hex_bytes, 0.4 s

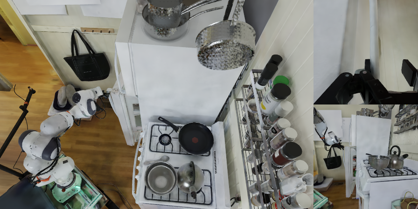R -398 1346 953, 33 71 63, -89 1 46, 50. Camera 1517, 0 85 53, 100 0 0

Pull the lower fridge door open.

809CED7F09318159336E3
